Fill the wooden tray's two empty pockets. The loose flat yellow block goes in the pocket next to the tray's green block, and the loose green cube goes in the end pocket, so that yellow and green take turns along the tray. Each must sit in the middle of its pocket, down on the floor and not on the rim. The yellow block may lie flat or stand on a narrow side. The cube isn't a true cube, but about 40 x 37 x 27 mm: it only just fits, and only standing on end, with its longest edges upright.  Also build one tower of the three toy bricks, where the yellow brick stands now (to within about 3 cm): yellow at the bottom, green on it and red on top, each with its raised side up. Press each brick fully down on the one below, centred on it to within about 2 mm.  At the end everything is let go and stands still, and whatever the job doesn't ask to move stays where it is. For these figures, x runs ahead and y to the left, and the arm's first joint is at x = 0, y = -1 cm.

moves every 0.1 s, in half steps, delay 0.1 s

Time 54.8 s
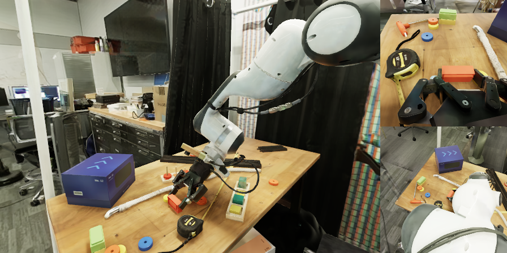C515 R482603386434558453439495579064e574484341

R479430476579440509490
R468436464590426511490
R462446455594416514490
R457456447592408517490
R453462445589404517490
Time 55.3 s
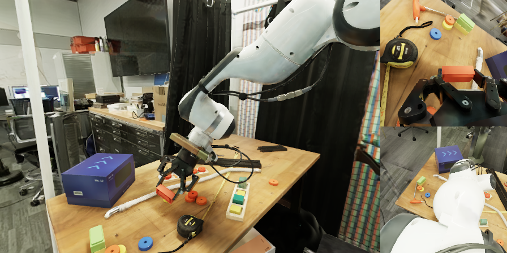C515 R474592381447575462416457532064e576479332

R446468442584400520490
R439470442579398524490
R429470442574394527490
R421472445574390530490
R416476448569390533490
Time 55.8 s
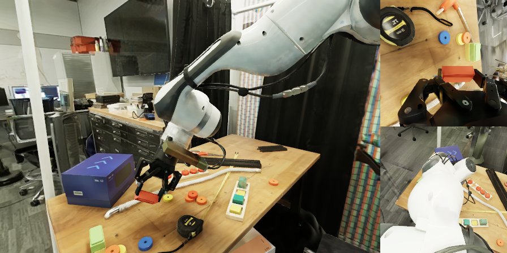C515 R462587367456584469430447453064e575477326

R413480450565390535490
R414490455565390538490
R414496459563390539490
R416502463563390542490
R419504463564390544490
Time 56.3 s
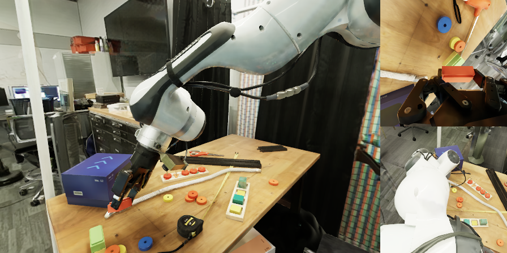C515 R448585355455585471495465406064e571479325

R426510470557402541490
R433514476550414538490
R446522488535442527490
R457530498522464519490
R467530505512482511490
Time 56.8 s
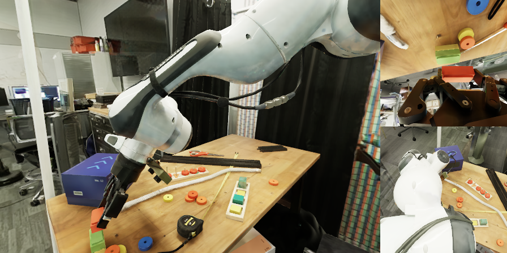C515 R439589348453583472545495411064e566482326

R475526510507490507490
R478518510505496507490
R481510511502498506490
R480506509502498506490
R481502508502498506490
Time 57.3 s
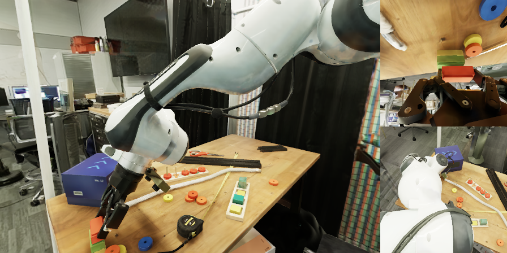C515 R439595348453584472549498413064e563484327

R480498509502500506490
R481496508500500507490
R481494508500500507490
R481492508
R481490508
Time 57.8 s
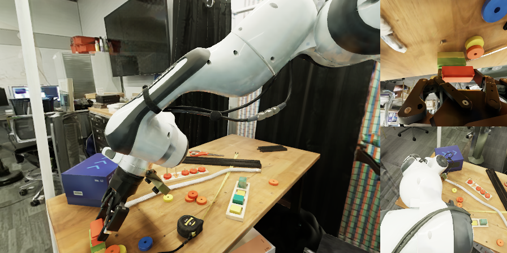C515 R438597349453584472549498413064e562485328

R483490507
R482488505
R485490506
R489494505
R495498503
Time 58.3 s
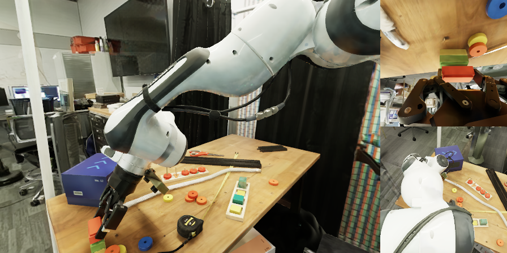C515 R436595349451583472549500413064e562485329

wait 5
R499502503502500496490
R499504506503500493490
R499504506503500493490
R501506504503500493490
R502508503502500492490
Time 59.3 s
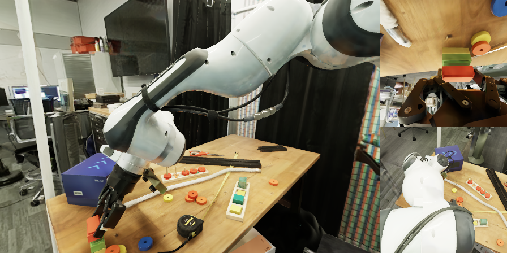C515 R435595350451582472550500413064e562486329

R504508502502500492490
R504508502502500492490
R506508501502500492490
R504510499501500494490
R503510498
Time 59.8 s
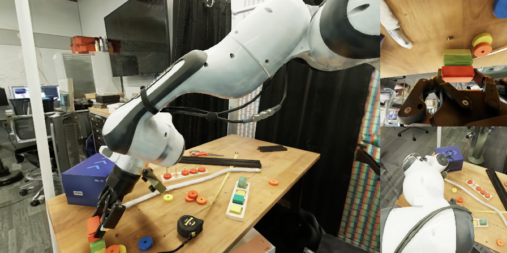C515 R435596350452584473550501413064e561486330

R503510498
R503510501
R503512501
R503516501
R504522499
R504526499
R504526499
R504526499
R506526501495500503490
R506526501494500509490
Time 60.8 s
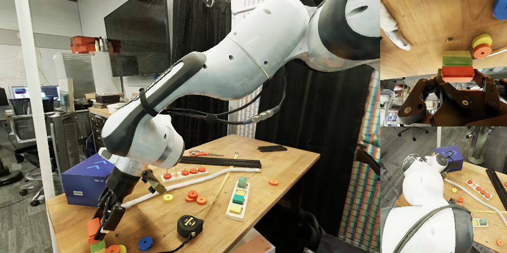C515 R435597350453584473549500413064e561487330

R506526501494500509490
R507526500497500507490
R509526499
R508526497
R509526499
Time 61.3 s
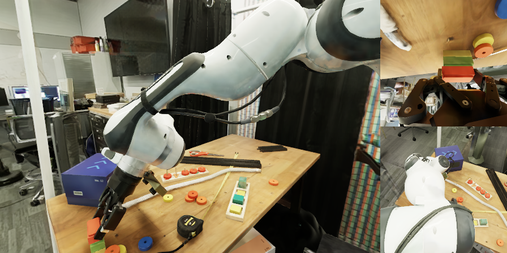C515 R435597350450582471549499413064e561487330

R509526499
R509526499
R509526499
R509526499
R509526499
R509526499
R509526499
R508526497
R508520497
R508516497500498500490
R508504497502498499490
R508494497502498496490
R508490497
R509484496
R509484496
R509486496
R509486496
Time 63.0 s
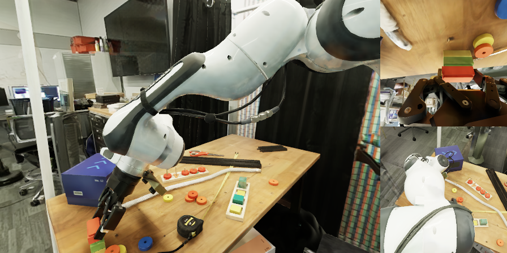C515 R435597350451583472550500413064e561487330

R509486496
R509486496
R509486496
R508486497
R508486497
R507490500
R507494500
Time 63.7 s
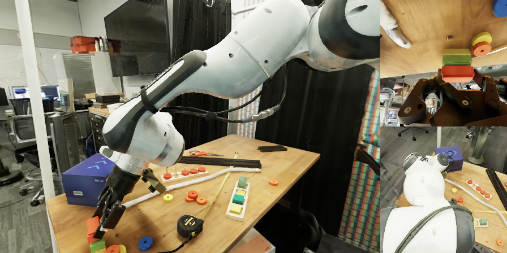C515 R435595350452583471550499413064e561486330

R507500500
R507504500
R507504500
R504504499
hold
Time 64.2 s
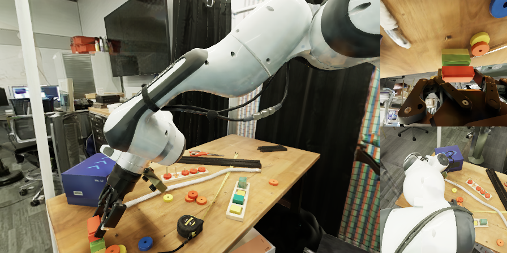C515 R436595350452583471550499413064e562486330

hold
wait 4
R497502502503500498490
R494506502504498495490
R494508502504500495490
R493510500
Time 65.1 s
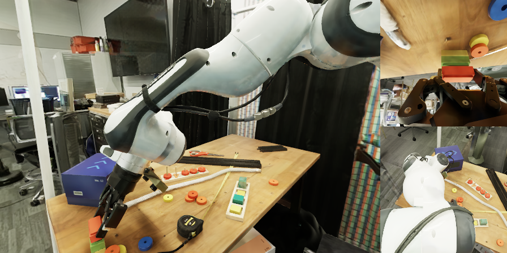C515 R437596350454584472551500414064e562486330

R490512500
R490514500
R490516500
R489520498
R489524498
R489526498
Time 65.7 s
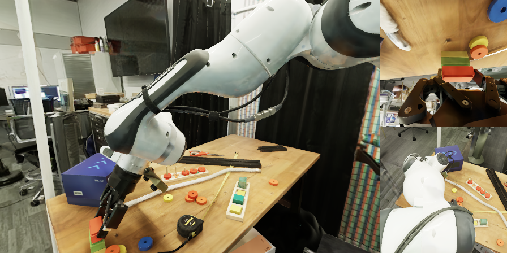C515 R437597350454585472550499414064e562486330

R489528498
R489530498
R490530500
R490530500
R490530500499500506490
R490530500495500511490
R490530500495500511490
R492530498496500508490
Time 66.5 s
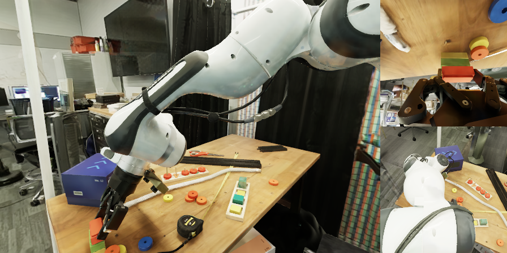C515 R437597350453583472550499414064e562486330

R492530498497500507490
R490530500
R490528500
R492528498
R492528498
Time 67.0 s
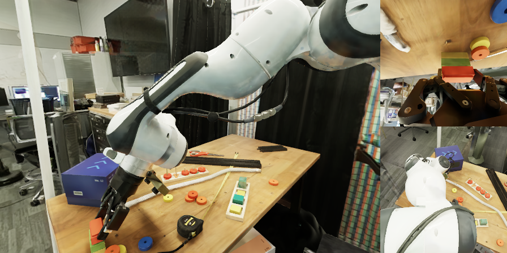C515 R437597350451582471550500414064e562486331

R493528497
R493528497
R493528497
R493528497
R493528497
R493528497
R493528497
R493522497
R493518497500500500490
R494506499501500497490
R494496499502500496490
R494490499503500493490
R494486499503500493490
R493486497
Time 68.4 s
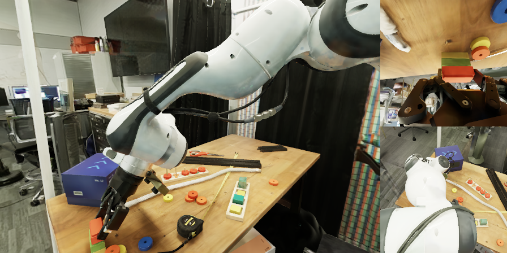C515 R437597350452583472550500414064e562486331

R492486498
R492486498
R492486498
R492486498
R492486498
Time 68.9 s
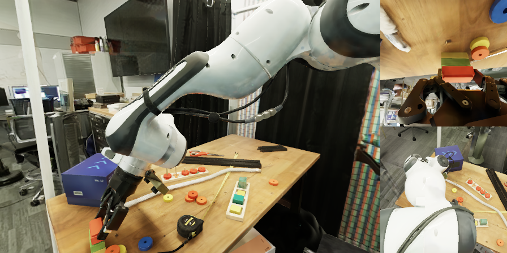C515 R437597350452584473550500413064e562486330

R493488497
R494490499
R497496499
hold
hold
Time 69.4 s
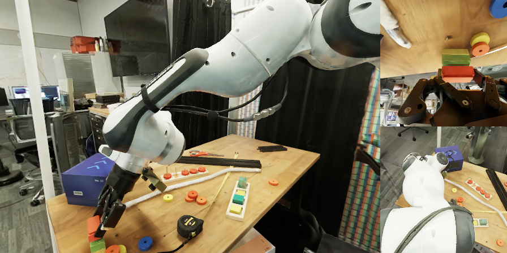C515 R436595350453584472550499414064e562486329

hold
hold
R499504498502500499490
R497506499502500496490
R497508499
R496510501
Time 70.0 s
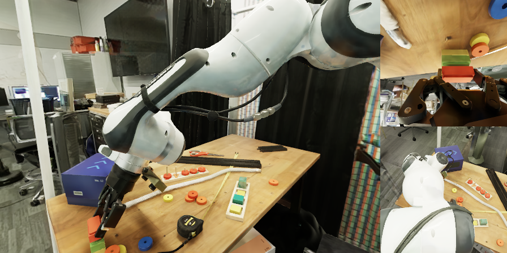C515 R436596350454585473550499414064e562486329

R496512501
R494514502
R494516502
R494518502
R494520502
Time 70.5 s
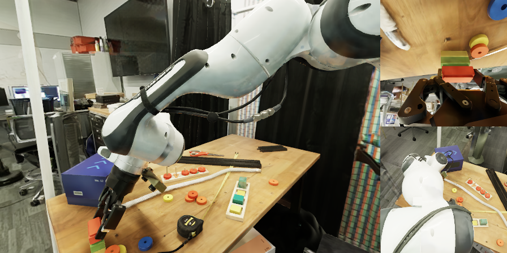C515 R436597350455585473550499414064e561486329

R492520503
R492524503
R495530503
R495530503
R495530503
R495530503500500507490
R495530503496500512490
R495528503496500512490
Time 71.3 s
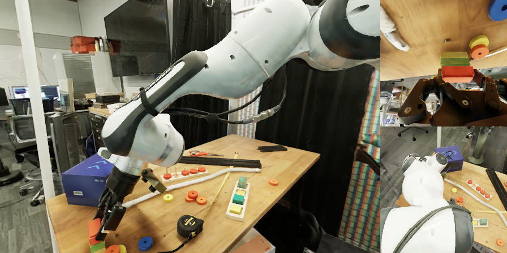C515 R436597349454584472550499414064e561486330

R499528503497500509490
R502526503
R502528503
R504528502
R504528502
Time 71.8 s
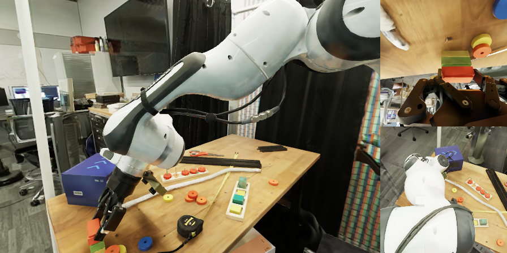C515 R435597350452583471551499414064e561487330

R504528502
R504528502
R504528502
R504528502
R504528502
R504528502
R504528502
R504522502501502502490
R502518503
R502506503503500498490
R503494505504500495490
R503490505505500494490
R503484505503502493490
R501484502
R500484500
R502484499
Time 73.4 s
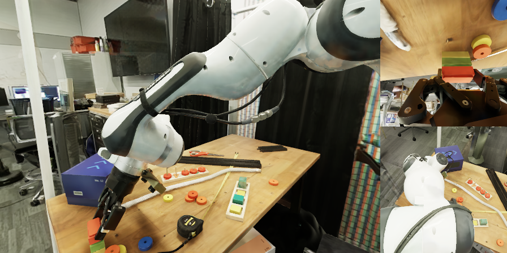C515 R435597350454585473550499413064e561487330

R502486499
R503486501
R503486501
R502490499
R502494499
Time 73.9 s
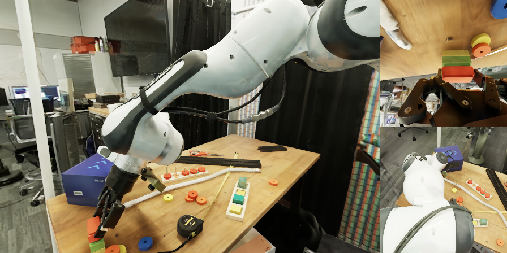C515 R436596350455585473550499413064e561487330

hold
hold
R503504501
R503504501
hold
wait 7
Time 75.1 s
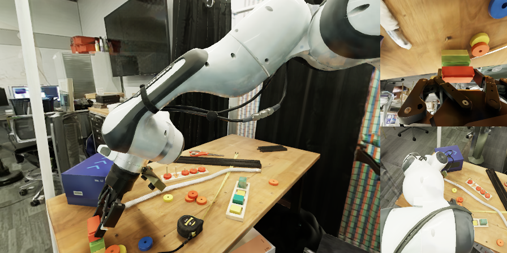C515 R436596350455585472550499413064e561486329

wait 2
R496500501503500501490
R494502502503500498490
R494506502
R493508500
R491510501
R491512501
R492514503
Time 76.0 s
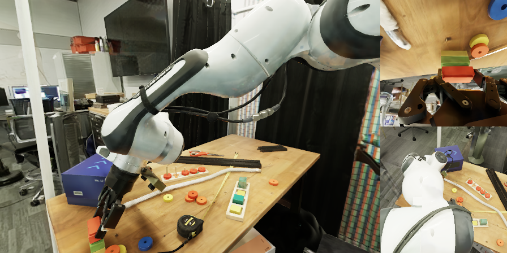C515 R436596350456586473551499414064e561486329

R491514504
R491516504
R491518504
R491522504
R491528504
R491528504
R491528504
R492528503499502506490
R492528503496502512490
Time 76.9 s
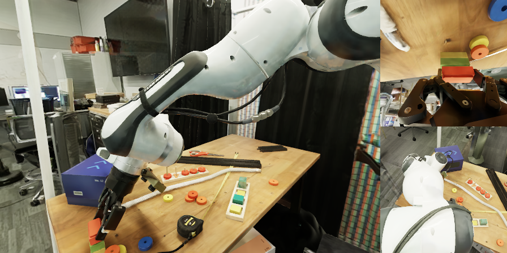C515 R436597350456586473550499414064e561487330

R494528502495502511490
R498524501496500508490
R498520501
R498516501
R498516501
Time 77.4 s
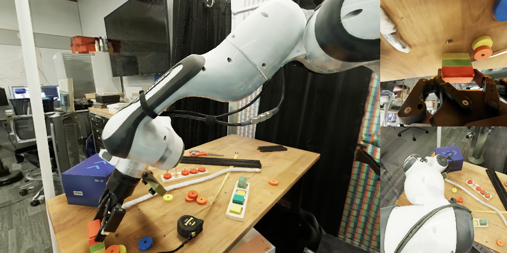C515 R436599350453584472550499413064e560487330

R498516501
R498516501
R498516501
R498516501
R498516501
R498516501
R498516501
R498516501
R498508501
R498500501
R498500501499500503518
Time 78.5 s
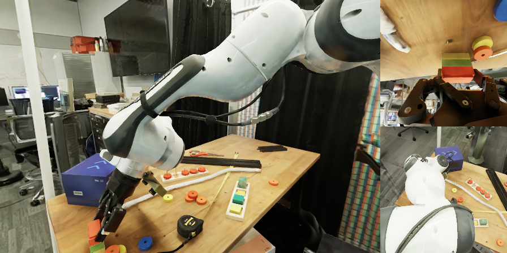C515 R436599350453583472550499413064e560487331

R498500501499500503518
R498500501499500503518
R497496502499500503512
R495490503
R494486502
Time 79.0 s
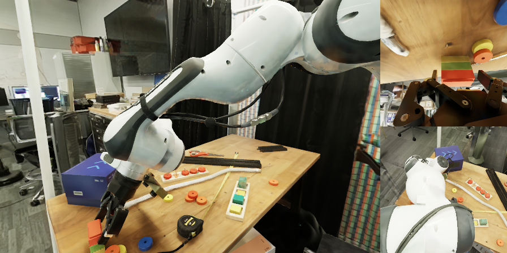C515 R436600350453584472550499413082e560488331

R494486499
R496488498
R497490499
R497490499
R500494500
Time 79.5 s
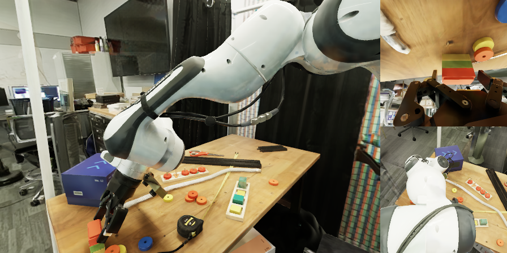C515 R435599350452583472550500413082e560488331

R500496500
R504488502
R509480503
R517450508
R527424511
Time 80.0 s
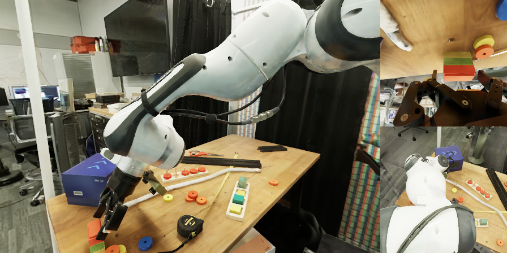C515 R435596351451583473550501413082e562486330

R537402511
R546390510
R547412509500500493500
R547438505500500490500
R540474502499502488500
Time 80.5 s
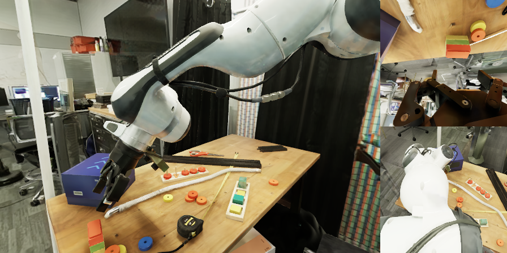C515 R437577354448580472551502414082e569481328

R533498499499502488500
R529512500499502488500
R527516501499502488500
R526514502500502490500
R524512503500502490500
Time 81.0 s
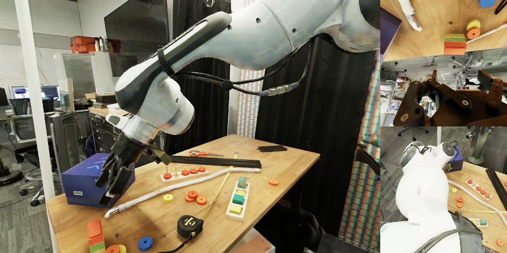C515 R439575353449581471550501413082e572479326

R518508502502500492500
R512504499
R505500497
hold
hold
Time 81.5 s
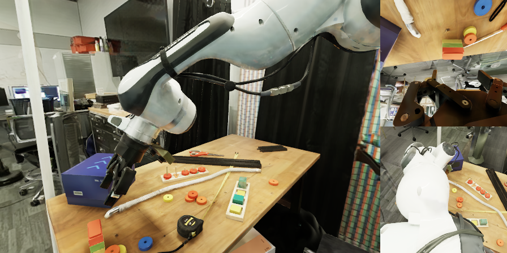C515 R442576354452583472550500413082e572479326

hold
hold
hold
hold
hold
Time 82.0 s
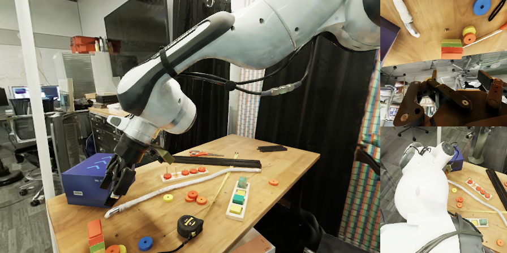C515 R442576353452583472550500414082e572479326

hold
hold
hold
hold
hold
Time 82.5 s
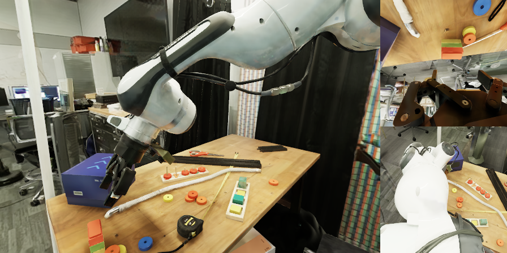C515 R442576353452583472550500413082e572479326

hold
hold
hold
hold
hold
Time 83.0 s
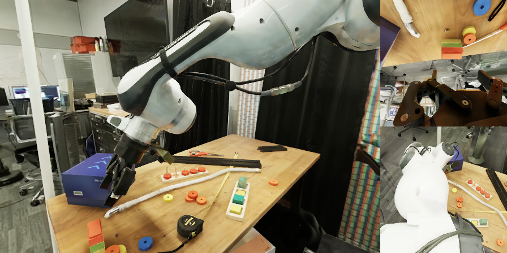C515 R442576353452583472550500413082e572479326

done
